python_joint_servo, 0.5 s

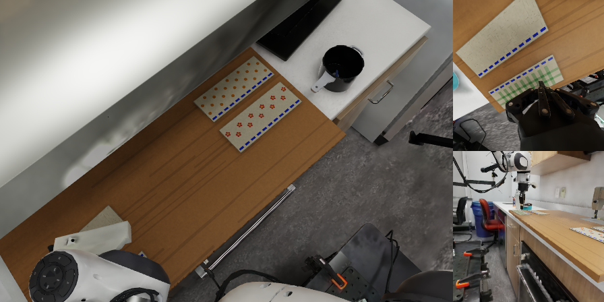R joints 9 10 22 -121 -4 129 -117, 483 286 87, -2 -1 -100, -49 -87 2, 0. Camera 325 141 907, 28 -26 -93, -68 -73 0
arm.servo_j([0.161, 0.181, 0.382, -2.111, -0.078, 2.255, -2.042])
arm.gripper.move(0.000)

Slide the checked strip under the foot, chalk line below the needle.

arm.servo_j([0.168, 0.212, 0.394, -2.096, -0.097, 2.290, -2.103])
